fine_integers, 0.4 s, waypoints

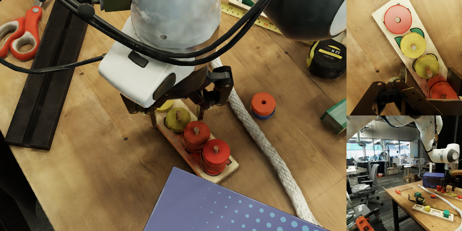R 719 -59 40, -2 -1 -100, -81 58 1, 57. Camera 911 149 571, -31 -35 -88, -75 66 0
71947,-5945,3975,14219,-27733,11,5739

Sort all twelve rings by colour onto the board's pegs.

71641,-5864,2679,14286,-27951,22,5745
